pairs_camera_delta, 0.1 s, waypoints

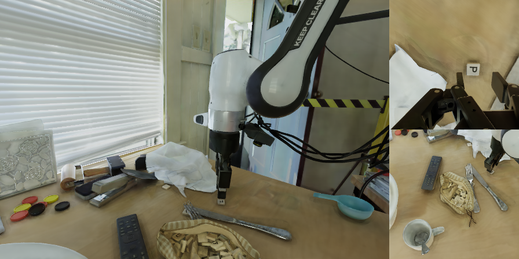R 71 161 506, -3 97 23, -6 23 -97, 42. Camera 313, 2 -97 -23

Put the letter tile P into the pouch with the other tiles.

position x=-1 y=+1 z=+2 rotation rx=+0.1 ry=+0.0 rz=+0.8
